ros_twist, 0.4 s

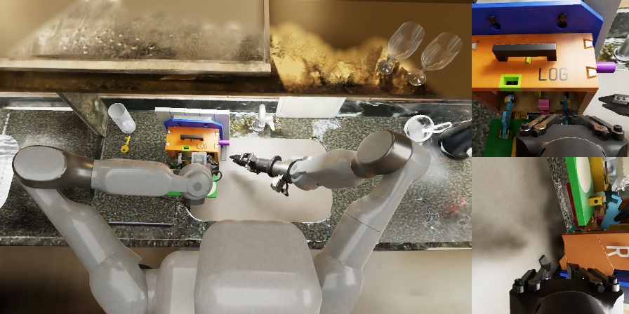R 446 -7 70, 34 77 -54, 27 47 84, 27. L 409 82 150, 53 -3 -85, -4 -100 1, 6. Camera 50 -5 1217, 33 -1 -94, 1 -100 1

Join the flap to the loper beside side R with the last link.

right_twist: {linear: {x: 0.000, y: 0.000, z: 0.000}, angular: {x: 0.00, y: 0.00, z: 0.00}}
right_gripper: {position: 0.028}
left_twist: {linear: {x: -0.008, y: 0.004, z: -0.007}, angular: {x: 0.00, y: 0.00, z: 0.00}}
left_gripper: {position: 0.004}
